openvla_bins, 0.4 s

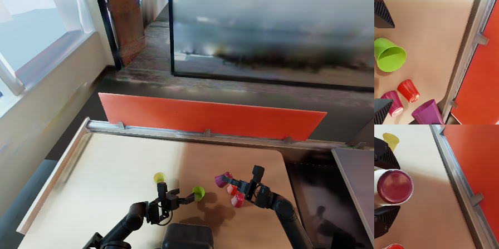R 221 304 1094, -50 -8 86, 79 37 49, 63. L 8 381 1101, 63 -9 77, 77 -3 -63, 108. Camera 1241, 3 -66 -75

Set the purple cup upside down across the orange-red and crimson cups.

177 149 142 136 186 57 114 146 151 149 168 84 197 253
